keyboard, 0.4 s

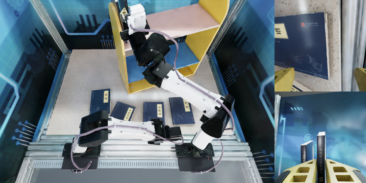R -36 285 486, -32 -43 84, 95 -11 31, 8. L 90 789 211, 5 92 38, -11 38 -92, 75. Camera 849, 0 86 50, 100 1 0

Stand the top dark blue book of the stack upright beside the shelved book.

R> a2 f2 x8
